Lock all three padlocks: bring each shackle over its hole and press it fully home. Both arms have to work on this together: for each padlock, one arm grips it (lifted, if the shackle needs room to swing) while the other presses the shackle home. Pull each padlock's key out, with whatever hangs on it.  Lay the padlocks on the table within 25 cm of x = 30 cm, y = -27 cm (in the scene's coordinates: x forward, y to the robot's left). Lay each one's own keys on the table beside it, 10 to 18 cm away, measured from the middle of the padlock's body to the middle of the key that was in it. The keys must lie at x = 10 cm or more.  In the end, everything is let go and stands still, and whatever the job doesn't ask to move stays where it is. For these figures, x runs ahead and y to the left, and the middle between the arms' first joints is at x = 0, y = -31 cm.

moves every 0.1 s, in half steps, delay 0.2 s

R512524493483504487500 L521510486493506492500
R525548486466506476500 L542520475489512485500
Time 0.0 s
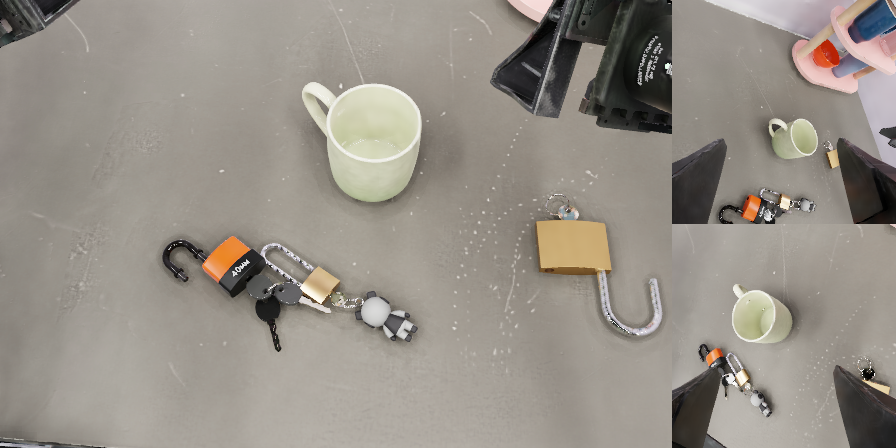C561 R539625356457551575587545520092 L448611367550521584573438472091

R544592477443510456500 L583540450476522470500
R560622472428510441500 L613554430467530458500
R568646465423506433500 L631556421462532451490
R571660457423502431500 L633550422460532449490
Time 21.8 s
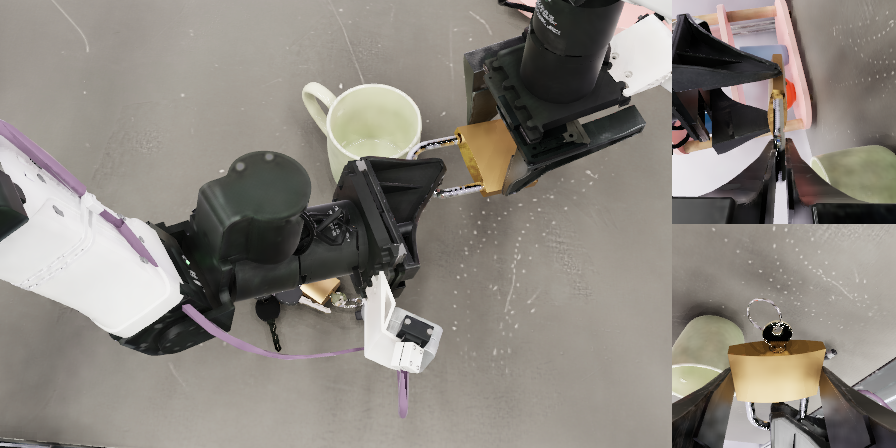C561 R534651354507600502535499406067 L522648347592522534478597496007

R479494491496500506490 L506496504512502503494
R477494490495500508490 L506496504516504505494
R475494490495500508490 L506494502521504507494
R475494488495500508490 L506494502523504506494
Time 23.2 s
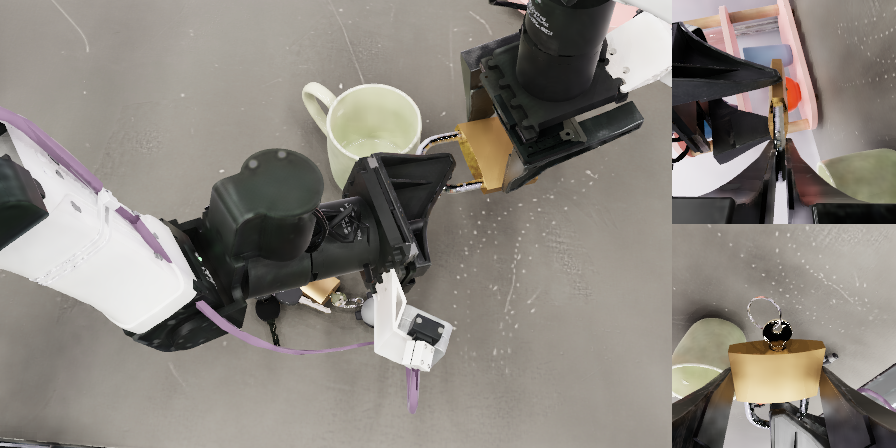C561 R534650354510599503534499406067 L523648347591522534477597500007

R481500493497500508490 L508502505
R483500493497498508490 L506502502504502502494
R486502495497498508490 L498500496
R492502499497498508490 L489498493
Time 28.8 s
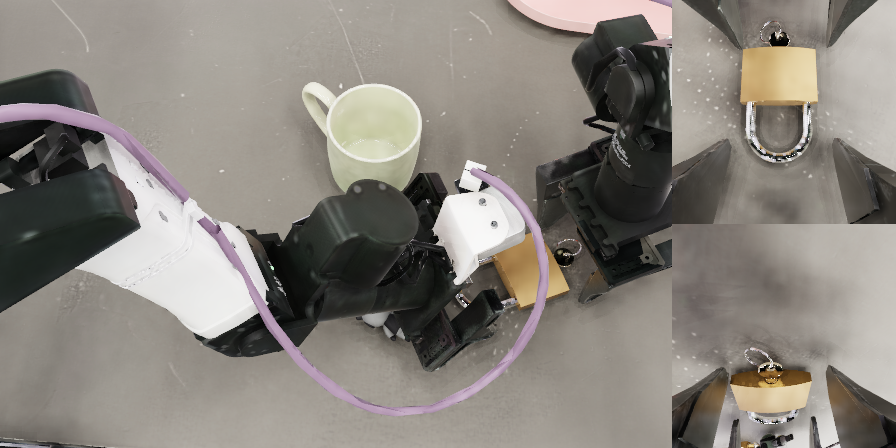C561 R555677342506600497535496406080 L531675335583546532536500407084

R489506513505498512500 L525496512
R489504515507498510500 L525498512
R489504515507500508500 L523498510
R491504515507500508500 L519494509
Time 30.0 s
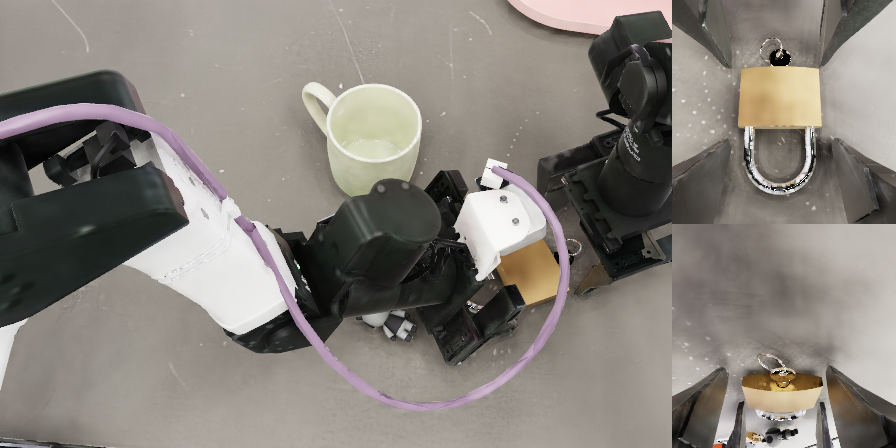C561 R553678344500600499536500407080 L536675337584543533536501407084

R502502496 L498502498
L498502500
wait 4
R500500498500500500460 L498502498498500502460
R500500500500500500460 L498502498498500500460
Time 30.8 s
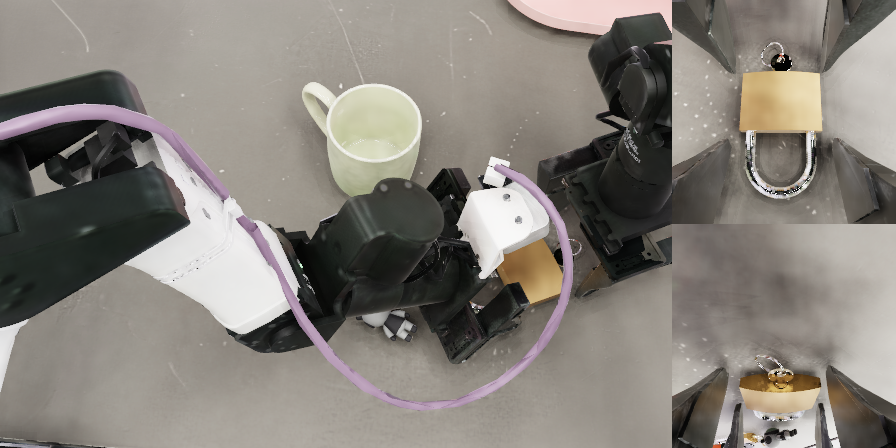C561 R553678344500600499536499407080 L536675337584543533537501407084

R500498500500500500460 L498500500498500500460
R500498502502500500460 L500500500498500500460
R500498502502500500463 L500500500498500500460
R500498500500500500479 L500500500498500500460
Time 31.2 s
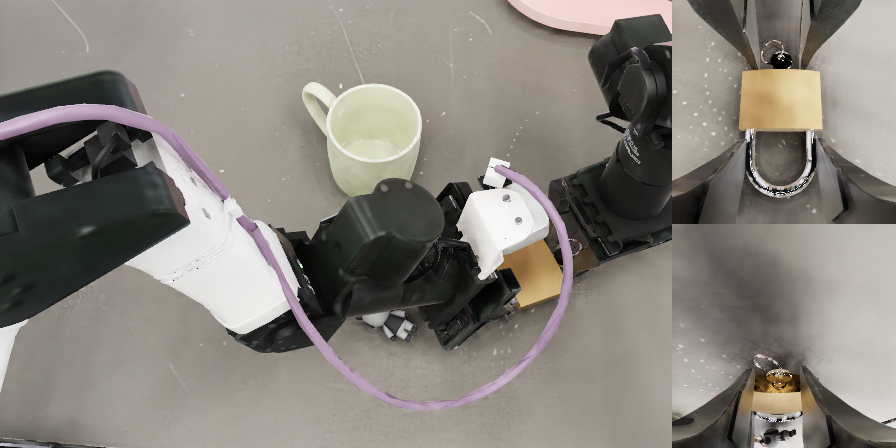C561 R553678344500600499536499407020 L536676337583544533537501407056

R500500500500500500483
R500500502502500500483
R500500502502500500483
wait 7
R502500500
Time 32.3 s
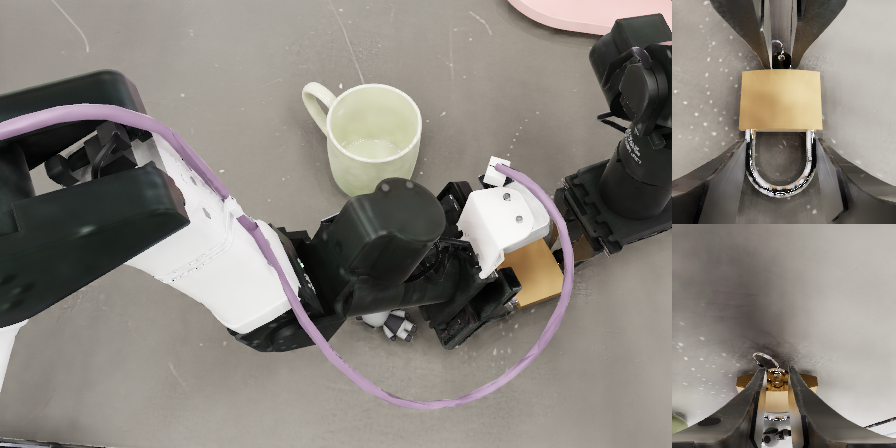C561 R554678343500600499536499407018 L536676337583544534537500407056

R506500502
R510500503
R525500508
R537500513
R549500519
R556502522
R566502529500496494490
R575502535500494494490
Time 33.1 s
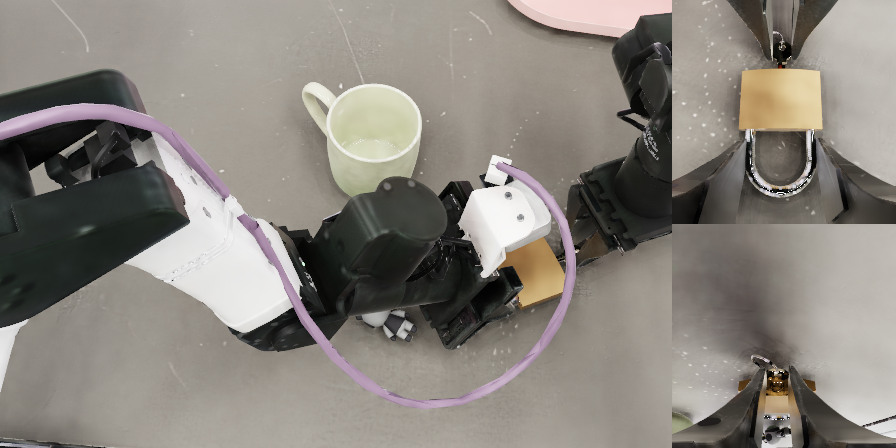C561 R558678344497600499534500406018 L536676337583544533537500407056

R587494542500492494490
R595488539500490496490
R593492534498490496490 L496496500
R582496530498488498490 L496494500
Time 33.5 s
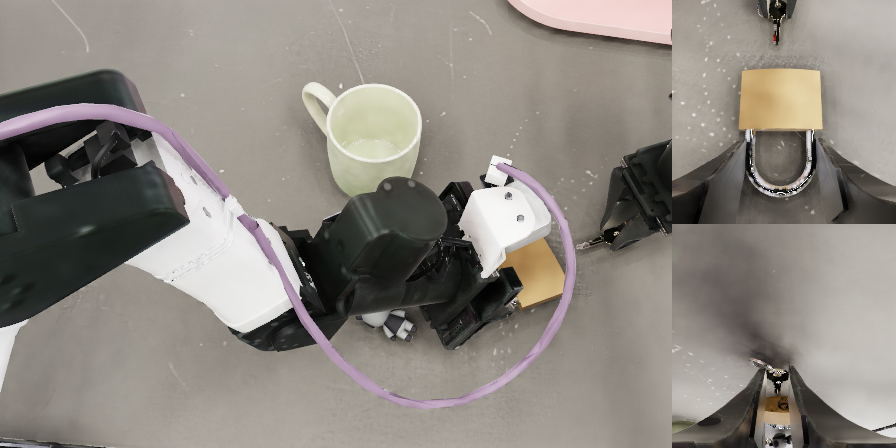C561 R572678351499600501531501405018 L536676337583544533537500407056

R553502518496488498490 L488476497502500500529
R531504510496488498490 L481456493502500500529
R512500503496488498490 L471432490502500500527
R508502501496490498490 L469410490
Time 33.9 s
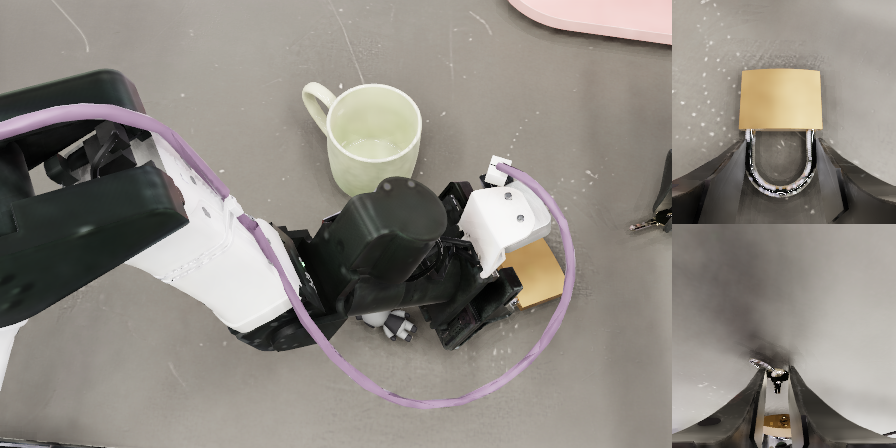C561 R580678354499600501532501405018 L535675336583546532537499407081

R506500504496492498490 L475424494
R506500504496494498490 L480454495
R504500504496494498490 L484492497
R504500504496494498490 L486512497499500508500
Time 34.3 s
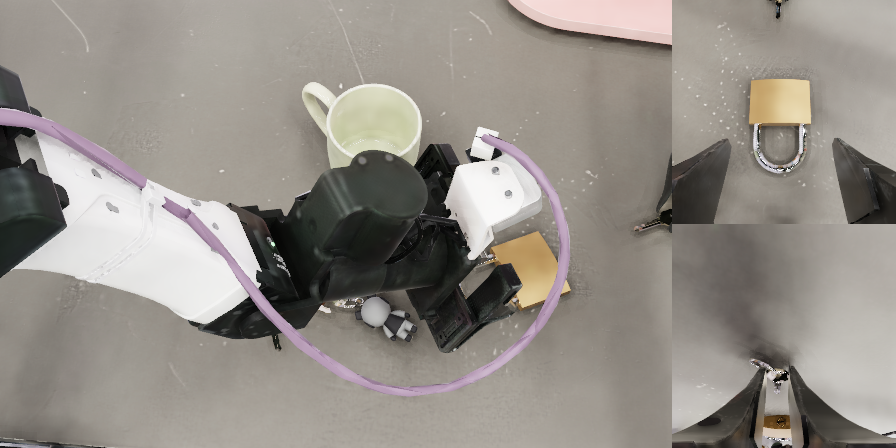C561 R581678354499600501534501406018 L533661335585541533536499407084

R504500502 L490508499
R504500502 L492502501
L494500502
L496498502
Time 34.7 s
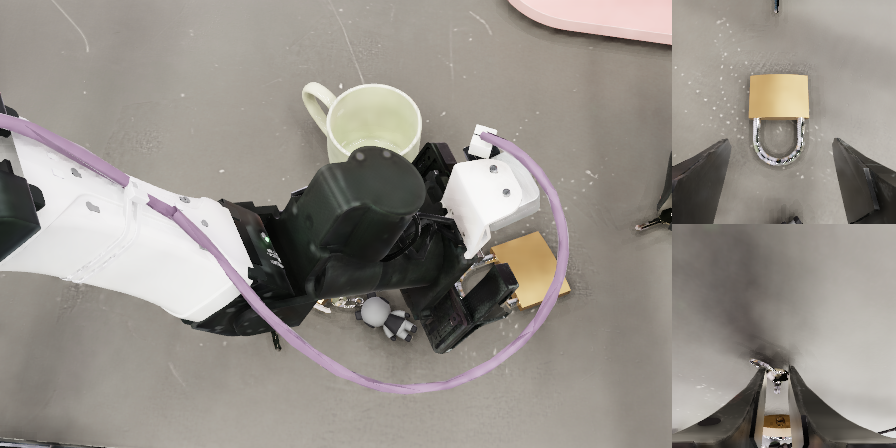C561 R581678354499600499536500407018 L531663334584544532536499407084

L498496502
L498494502
L498494502
L498494502
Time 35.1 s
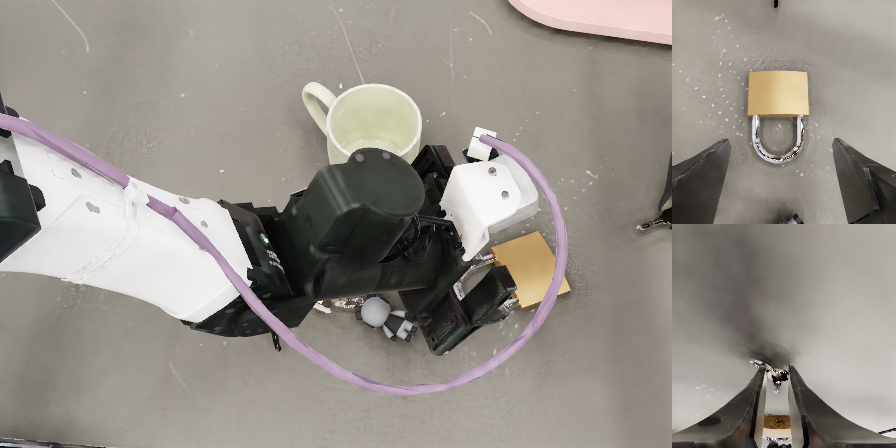C561 R581678354500600499536499407018 L531663334584545532536499407084

L500494504
L500496504
hold
hold
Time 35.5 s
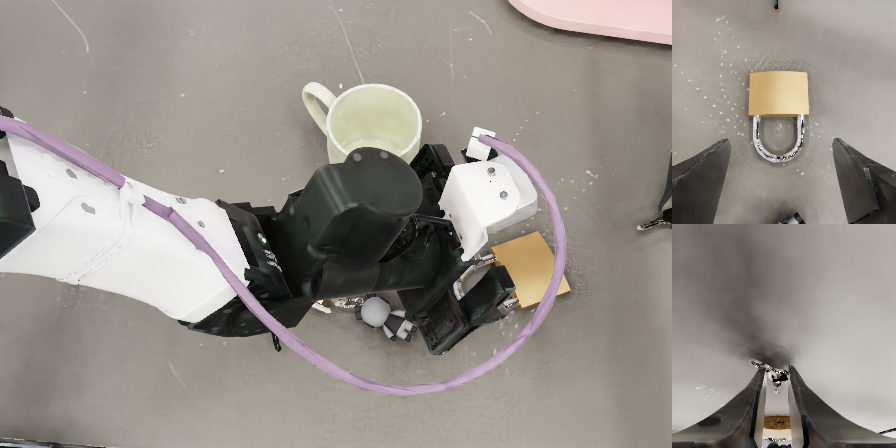C561 R581678354500600499536499407018 L531663334584544532536500407084

R500500500500500500522 L476494504509506517500
R500500500500500500522 L450490506517514537500
R500490500500500500520 L400482509527532568500
R498480500 L365478516533548594500
R496444502 L335490516530570608495
